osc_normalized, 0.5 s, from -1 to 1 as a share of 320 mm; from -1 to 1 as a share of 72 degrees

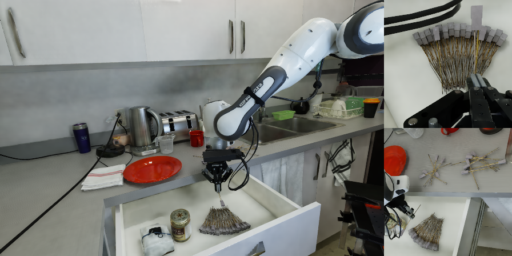R 635 109 -37, -7 12 -99, 84 54 0, 1. Camera 368 707 383, 51 -83 -24, -86 -51 -7

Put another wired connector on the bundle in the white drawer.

[0.011, -0.008, -0.189, 0.001, 0.002, 0.005, 0.99]
